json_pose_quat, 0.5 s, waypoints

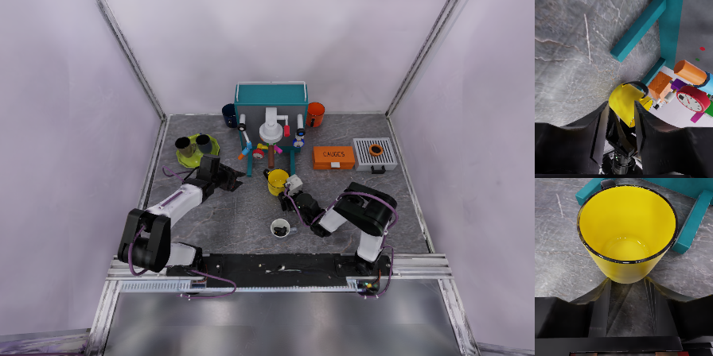R 284 -29 24, 81 49 -31, 52 -85 2, 45. L 319 148 95, 61 -35 -72, 62 -35 70, 32. Camera -171 29 951, 50 1 -87, 0 -100 -1
{"right": {"position": [0.284, -0.029, 0.024], "rotation": [0.150, -0.778, -0.228, -0.566], "gripper": 0.045}, "left": {"position": [0.319, 0.148, 0.095], "rotation": [0.326, 0.801, 0.465, 0.189], "gripper": 0.032}}

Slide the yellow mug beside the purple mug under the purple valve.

{"right": {"position": [0.340, -0.003, 0.036], "rotation": [0.144, -0.750, -0.184, -0.619], "gripper": 0.046}, "left": {"position": [0.318, 0.147, 0.096], "rotation": [0.327, 0.801, 0.464, 0.190]}}
